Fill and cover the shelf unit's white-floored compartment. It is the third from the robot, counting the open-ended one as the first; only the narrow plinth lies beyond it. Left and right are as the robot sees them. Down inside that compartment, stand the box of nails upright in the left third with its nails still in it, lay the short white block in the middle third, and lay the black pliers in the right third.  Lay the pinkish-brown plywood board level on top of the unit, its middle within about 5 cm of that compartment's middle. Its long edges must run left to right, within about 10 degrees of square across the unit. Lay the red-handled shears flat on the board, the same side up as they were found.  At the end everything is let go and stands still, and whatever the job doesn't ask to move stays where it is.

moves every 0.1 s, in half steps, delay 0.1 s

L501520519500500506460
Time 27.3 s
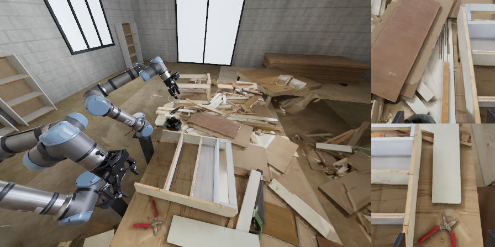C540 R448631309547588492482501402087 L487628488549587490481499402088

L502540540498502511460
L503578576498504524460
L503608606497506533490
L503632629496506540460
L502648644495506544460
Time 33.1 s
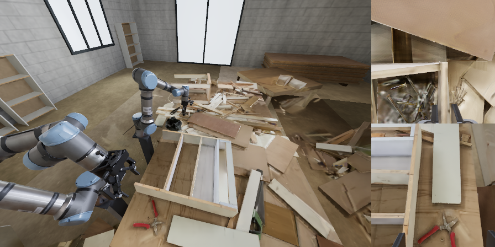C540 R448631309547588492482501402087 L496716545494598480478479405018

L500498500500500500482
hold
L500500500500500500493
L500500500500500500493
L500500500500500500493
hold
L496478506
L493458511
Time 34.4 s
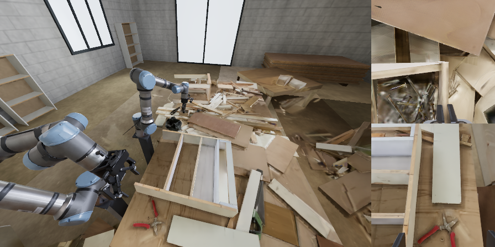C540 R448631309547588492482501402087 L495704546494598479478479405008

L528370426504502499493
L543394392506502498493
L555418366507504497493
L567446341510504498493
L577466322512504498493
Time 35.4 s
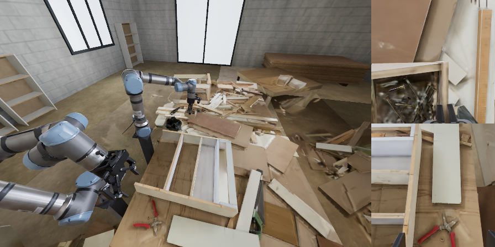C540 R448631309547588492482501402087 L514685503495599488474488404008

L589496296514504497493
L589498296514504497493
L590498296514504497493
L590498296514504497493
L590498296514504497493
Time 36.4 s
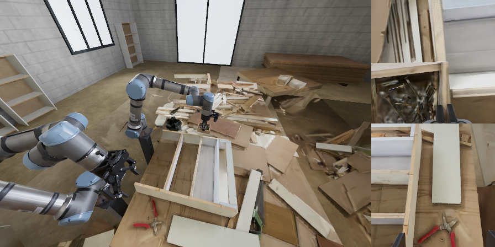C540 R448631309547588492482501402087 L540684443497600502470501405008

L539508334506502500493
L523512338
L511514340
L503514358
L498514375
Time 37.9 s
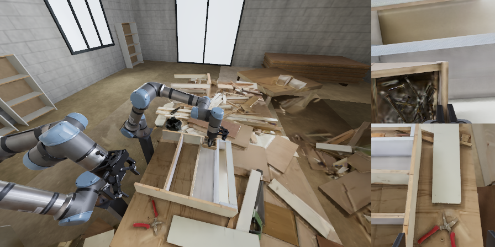C540 R448631309547588492482501402087 L545686407498600505469504405008

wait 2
L501522502502498499493
L501544504504496499493
L499574503
L499596503
L498616501
L498630501
L498632501
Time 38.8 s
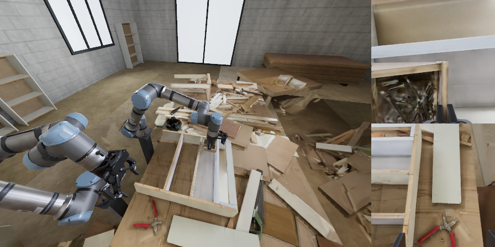C540 R448631309547588492482501402087 L545699407498600506471506404008

L498632501
L498608501
L498586501
L498566501
L498552501
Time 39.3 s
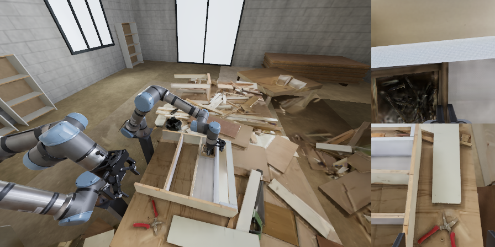C540 R448631309547588492482501402087 L545715408498600507471506404008

L498536501500500500515
L498524501500500500515
L498514501500500500515
L498508501500500500515
L496504501500500500507
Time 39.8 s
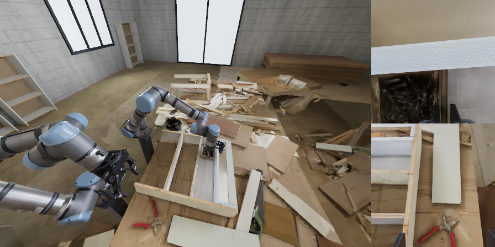C540 R448631309547588492482501402087 L545720408499600506471506404023

L496504501
hold
hold
hold
hold
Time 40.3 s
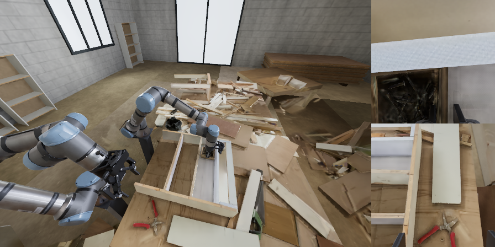C540 R448631309547588492482501402087 L544720408498600507471506404022

L502496499
L502496499
L502496499
L502496499
L502496499
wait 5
L500472500
L500442500
L500394500
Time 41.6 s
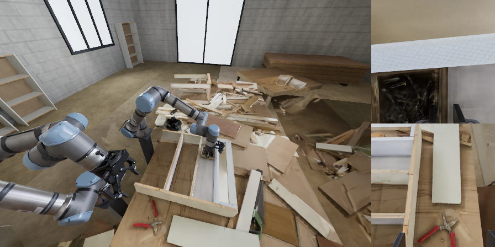C540 R448631309547588492482501402087 L545718408499600506471506404022

L498358501
L486344525502494499500
L474340550502488499500
L452376599501476497540
L435412640502464495540
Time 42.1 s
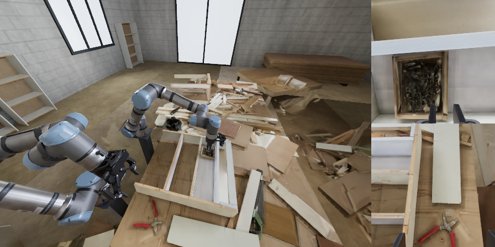C540 R448631309547588492482501402087 L543697411499600507474506404022

L417450674502456495540
L406474695502452495540
L399488706504448494534
L395494712504448492520
L394498714504446492507
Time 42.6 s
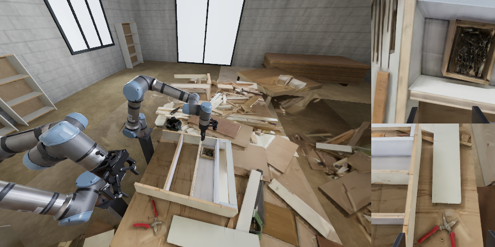C540 R448631309547588492482501402087 L530690438500600508497508400062

L392500715504446492506
L392500715504446492500
L392502715504446492500
L394502714502446493500
L394502714502446493500
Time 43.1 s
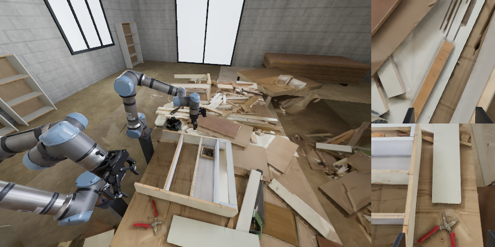C540 R448631309547588492482501402087 L515689471502599510525509404068

L394500714502446495500
L392500713504446494500
L392500713504446494500
L392500713504446492500
L392500713504446492500
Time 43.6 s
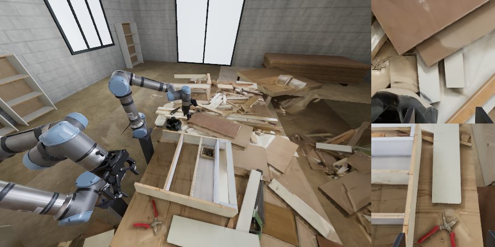C540 R448631309547588492482501402087 L499689503502599512552509415068

L392502715504446492500
L395508710502448493500
L395512705502452495500
L397526694502456495500
L400536684502462495500
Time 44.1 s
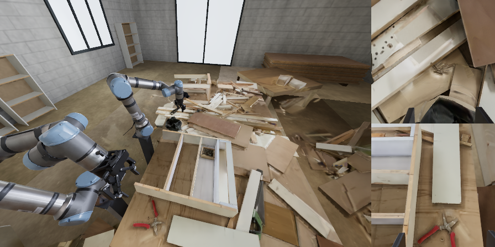C540 R448631309547588492482501402087 L484689535502599515573508432068

L403560670500468496500
L407578658501476497500
L413602643499484498500
L416618629500490500500
L428612606
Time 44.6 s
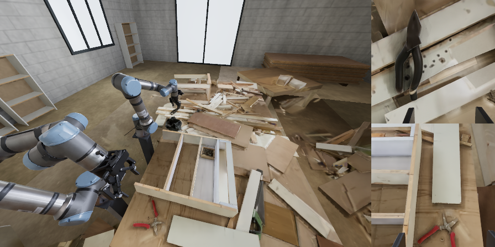C540 R448631309547588492482501402087 L471700560502599516582507443068

L440600584
L457572557
L472548534
L485528516
L492516507
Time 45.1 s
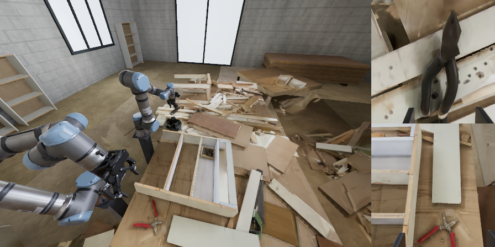C540 R448631309547588492482501402087 L463711570502599516582508444068

L496510501
L498508501
L499504498
hold
hold
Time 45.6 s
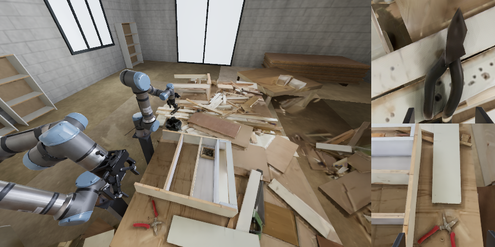C540 R448631309547588492482501402087 L463712571502599516582508444068

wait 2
L504520505498510501500
L507540512494520502500
L508554516494524502500
L506560517494524502500
L506556515496518501500
L503552514496512501500
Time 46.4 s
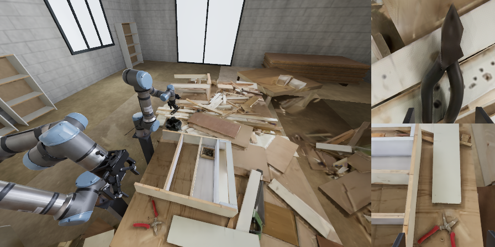C540 R448631309547588492482501402087 L464719572502599513576507436068

L502548510498508501500
L501546508
L500534506
L500522504
L499512503
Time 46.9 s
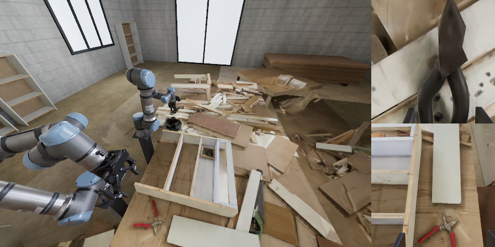C540 R448631309547588492482501402087 L464725573502599512574506433068

L499506503
L499504503
hold
hold
hold
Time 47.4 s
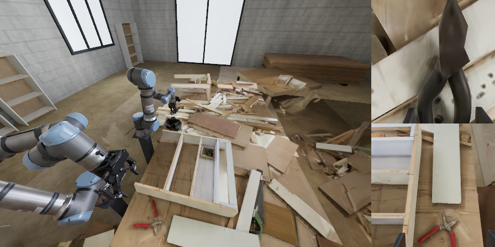C540 R448631309547588492482501402087 L464726574502599512574506433068

hold
hold
L500500500500500500460
L500498500500500500460
L500500500500500500460
hold
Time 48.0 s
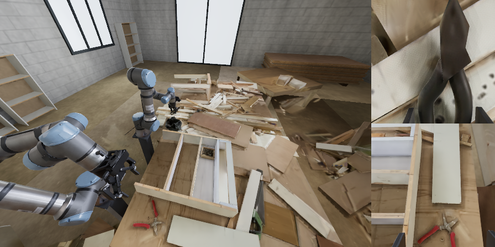C540 R448631309547588492482501402087 L464726574502599512574506433057

L502500499500500500460
L500500500500500500460
L500474500500500500460
L500448500
L505418496500498500490
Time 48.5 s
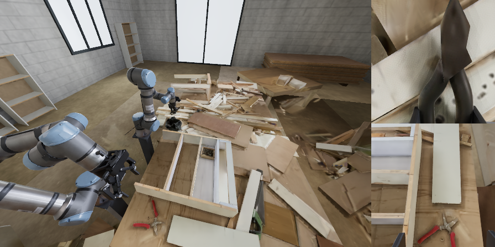C540 R448631309547588492482501402087 L464725573502599512574506433056

L511396496500496500490
L525368486498490501490
L537346480496484501490
L553336453496478501490
L565330427494474502490
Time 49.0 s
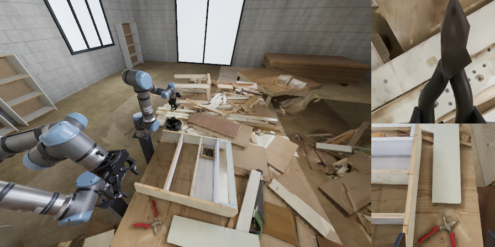C540 R448631309547588492482501402087 L467707572501599510577506437056

L571354388496470501490
L576380354496470500490
L577414322496468500490
L577442301497468499490
L577464283497468499490
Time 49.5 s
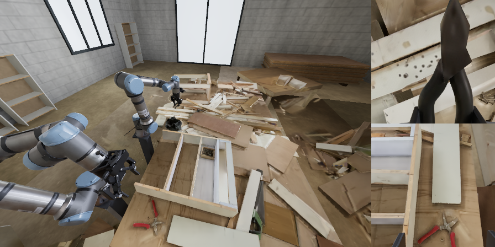C540 R448631309547588492482501402087 L478689552499600507586504449056

L576476275497470499490
L577484271497470499490
L576486269499470498490
L576488269499470498490
L576490267499470498490
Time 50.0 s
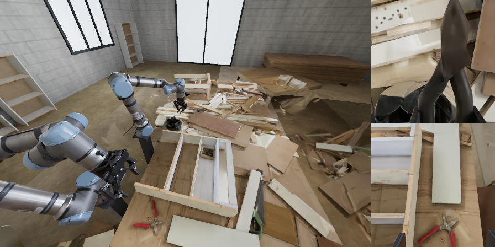C540 R448631309547588492482501402087 L490686518499600506593503464056

L576492267497470499490
L576492267497470499490
L576492267497470499490
L577492264497470499490
L577492264497470499490
